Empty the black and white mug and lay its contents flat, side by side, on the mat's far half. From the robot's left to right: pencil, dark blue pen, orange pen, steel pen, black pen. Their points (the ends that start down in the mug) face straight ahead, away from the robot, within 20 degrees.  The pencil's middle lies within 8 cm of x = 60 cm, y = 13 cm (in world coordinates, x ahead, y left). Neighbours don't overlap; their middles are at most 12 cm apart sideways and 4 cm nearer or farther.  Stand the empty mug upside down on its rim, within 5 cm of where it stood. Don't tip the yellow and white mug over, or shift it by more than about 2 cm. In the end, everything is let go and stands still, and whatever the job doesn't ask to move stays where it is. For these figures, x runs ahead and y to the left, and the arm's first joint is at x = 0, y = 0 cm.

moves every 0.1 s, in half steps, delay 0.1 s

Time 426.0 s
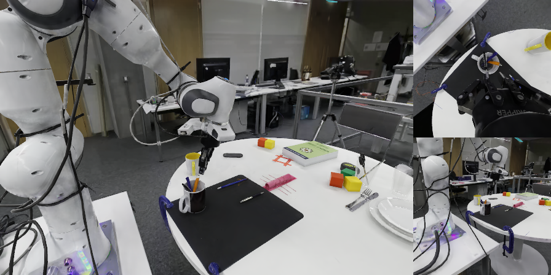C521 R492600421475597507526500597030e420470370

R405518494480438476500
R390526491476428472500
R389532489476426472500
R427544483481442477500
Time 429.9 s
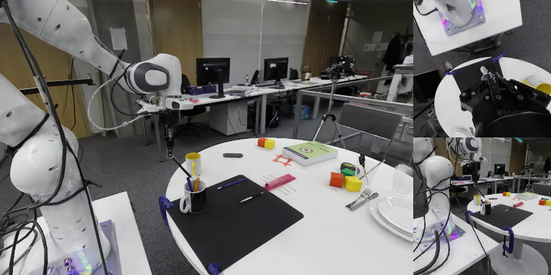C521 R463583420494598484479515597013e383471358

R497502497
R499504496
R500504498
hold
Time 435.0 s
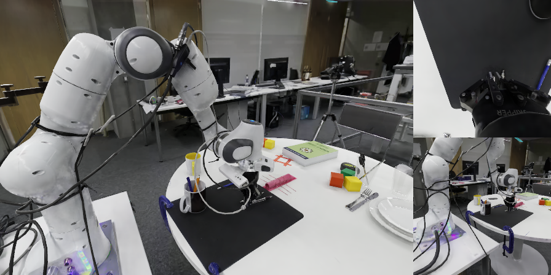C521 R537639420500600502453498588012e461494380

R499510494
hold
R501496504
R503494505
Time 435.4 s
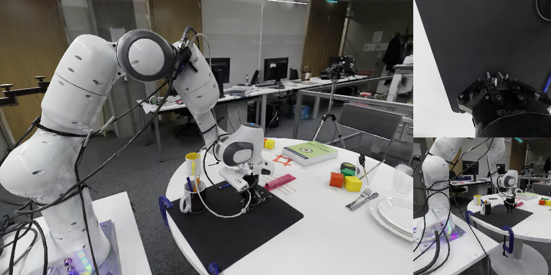C521 R537641418499600500453500588025e462495380

R503494503
R503494503
R500496502
hold
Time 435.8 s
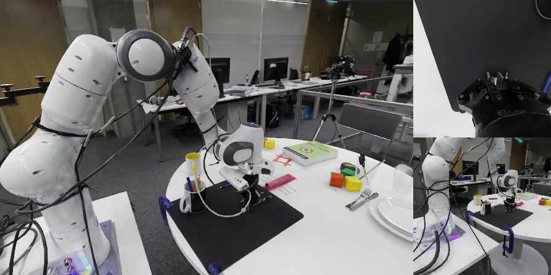C521 R537641418500600500453500588025e462495380

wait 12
R500482498
R500468500
R504426501500500500505
R507390505500500500505
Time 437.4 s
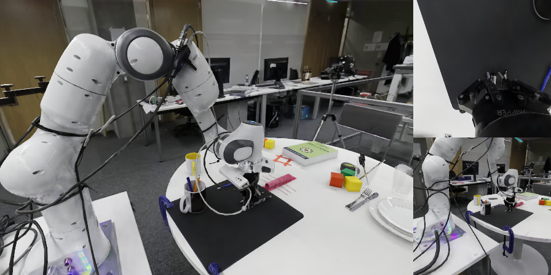C521 R538638418500600500453500588026e460494380

R490368502502516502500
R472358502507530505500
R428382497510560510500
R390408491513584514500
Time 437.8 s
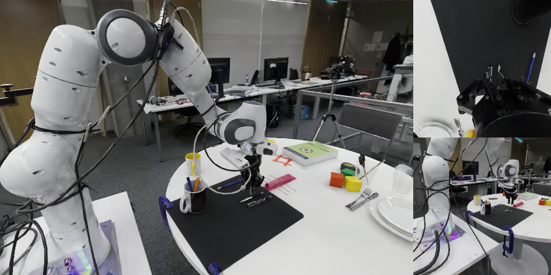C521 R538620420500600500462500592030e452486378

R357434483514604517500
R341448481514616519500
R332452480511622524500
R330450479510624527500
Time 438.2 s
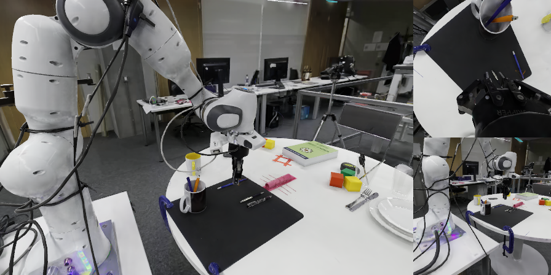C521 R524610419494600507505493600030e439477374

R341450481506618527500
R351450481505612525500
R384460484504588520500
R412468488503566516500
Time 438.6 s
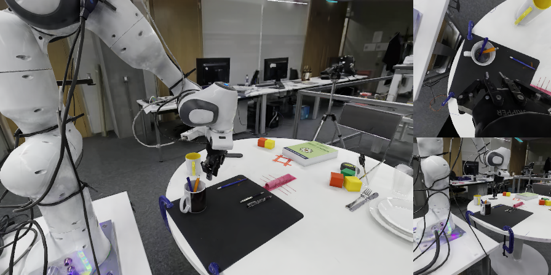C521 R499603416486598516567497575030e420470369

R445480493504540509500
R471490500505522505500
R486496503504512501500
R493500506504508501500
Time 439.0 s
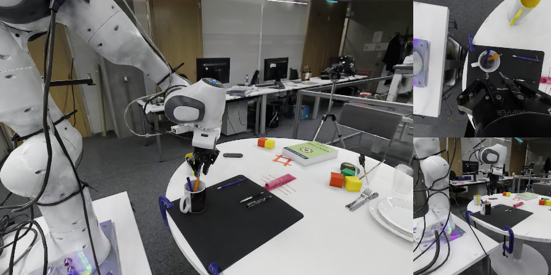C521 R491600414485597519580501560030e410469366

R495500507504506501500
R495500507504504501500
R497500507
R499500504
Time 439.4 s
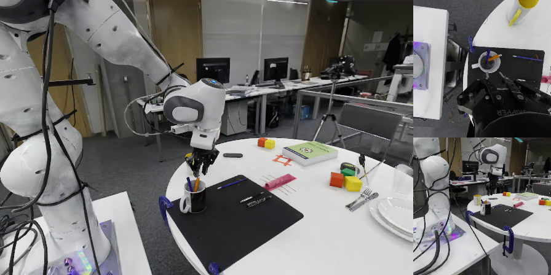C521 R491600415485597520582501558030e410469366

hold
hold
hold
hold
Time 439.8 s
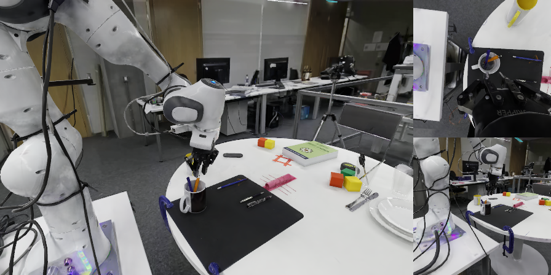C521 R490600416484596521582501557030e410469366

R494504509498498498500
R486506521493496497500
R464514551481492498500
R445520577471488498500
R438534585465486497500
R441544586465486497500
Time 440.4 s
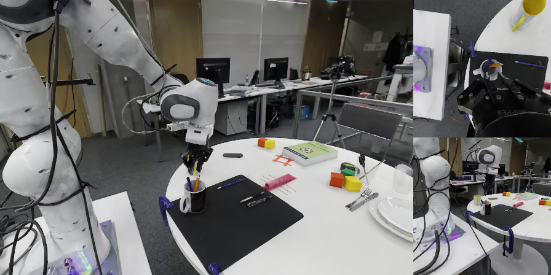C521 R485601421483597516580504560030e409469367

R467560558473490498500
R491572535482494500500
R513572512490498500500
R523568501494498501500
